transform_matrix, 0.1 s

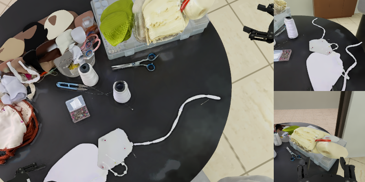R 358 -425 247, 89 37 -26, 38 -92 1, 70. L 338 279 39, -12 -85 -51, -99 15 -1, 51. Camera 178 61 943, 25 -16 -96, -54 -84 0
right matrix: 0.240 0.382 0.893 0.358 0.105 -0.924 0.367 -0.425 0.965 0.006 -0.262 0.247; gripper: 0.070
left matrix: -0.084 -0.989 -0.123 0.338 -0.508 0.148 -0.849 0.279 0.857 -0.009 -0.515 0.039; gripper: 0.051

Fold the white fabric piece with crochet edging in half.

left matrix: -0.054 -0.995 -0.089 0.333 -0.512 0.104 -0.853 0.276 0.858 0.000 -0.514 0.033
